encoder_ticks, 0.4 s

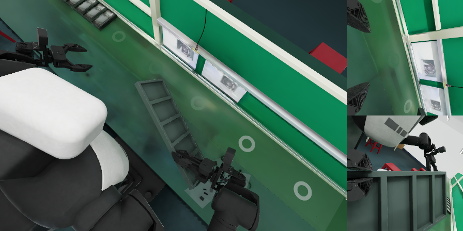R joints 21 -53 -17 -122 -44 56 87, 217 -195 274, -21 94 -26, 68 -5 -74, 12. L joints 32 7 59 -141 1 44 -77, 275 433 259, 76 -33 -56, -40 -92 0, 92. Camera 187 -214 968, 20 19 -96, 68 -74 0
2286,1444,1856,655,1549,2690,3035,12,2408,2126,2725,446,2054,2553,1167,92

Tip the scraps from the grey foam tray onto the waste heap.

2283,1376,1890,450,1668,2619,3007,0,2408,2126,2725,446,2054,2553,1167,92
